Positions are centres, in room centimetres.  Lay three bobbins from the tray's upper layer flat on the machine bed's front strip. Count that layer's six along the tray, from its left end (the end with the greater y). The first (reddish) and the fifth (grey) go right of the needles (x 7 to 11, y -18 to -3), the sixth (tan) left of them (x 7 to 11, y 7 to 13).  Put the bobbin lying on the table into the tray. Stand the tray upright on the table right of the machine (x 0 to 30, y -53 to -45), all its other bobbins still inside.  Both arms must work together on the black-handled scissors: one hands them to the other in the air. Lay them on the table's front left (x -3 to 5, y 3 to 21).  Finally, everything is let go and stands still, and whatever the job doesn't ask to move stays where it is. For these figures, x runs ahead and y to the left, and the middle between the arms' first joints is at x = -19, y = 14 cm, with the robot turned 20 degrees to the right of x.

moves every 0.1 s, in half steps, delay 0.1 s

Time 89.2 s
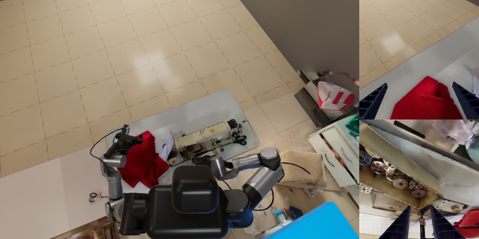C567 R526823309472593525433500426032e608726291 L423788352520558579597499476104e414776241

R504502500
R504502500
R504502500
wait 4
R496520504
R493538509
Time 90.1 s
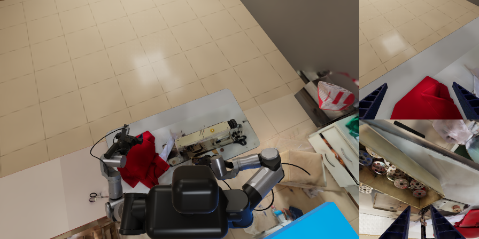C567 R526825310472593525433500426032e607728291 L423788352520558579597499476104e414776241

R489538509
R491532507
R491524505e492528495
R494522503e497526494
R494512503
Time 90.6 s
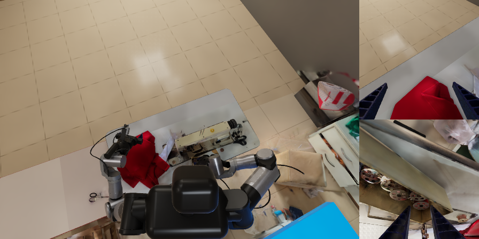C567 R525832311473593525432500426032e605733291 L423788352520558579597499476104e414776241

R494506501
R496502500502500500482
R496500500502500500482
R496500498500500502489
R494500497500500502490
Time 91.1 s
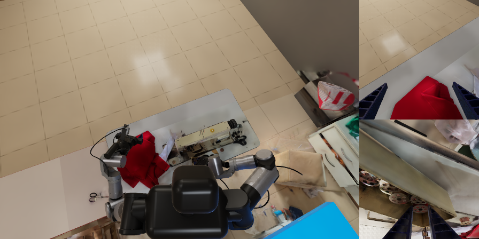C567 R524833312472593525433500426025e605735291 L423788352520558579597499476104e414776241

R498500498500500500490
hold
hold
hold
R498488500
R498476502
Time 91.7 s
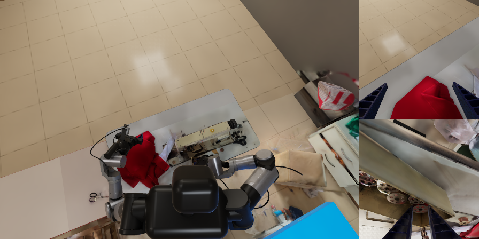C567 R524832311472593525433500426025e605733291 L423788352520558579597499476104e414776241

R499452508
R499434510
R517450550498508496490
R538476586495516493490
R543512599497516494490e495488508
